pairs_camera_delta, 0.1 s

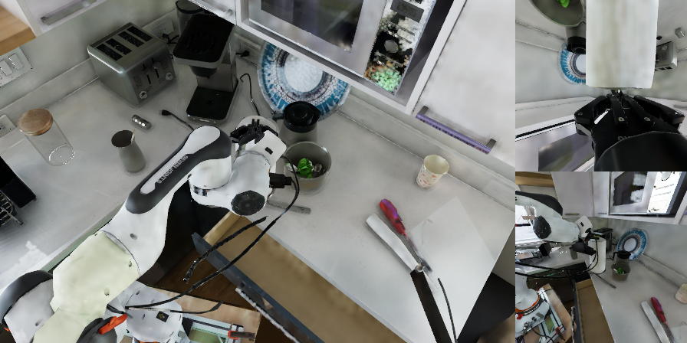R -5 -134 1044, 4 -59 81, -100 -2 4, 10. Camera 1176, 0 -57 -82

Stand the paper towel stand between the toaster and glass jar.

position x=-71 y=-46 z=+28 rotation rx=+1.4 ry=-4.2 rz=-5.0 grip=-10
